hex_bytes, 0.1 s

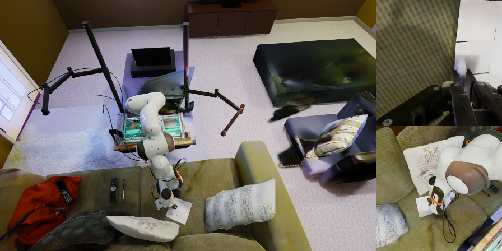R -146 1648 397, -2 100 1, 93 2 -38, 10. Camera 1648, 0 81 58, 100 0 0

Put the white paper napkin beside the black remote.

800800800800800800EB3
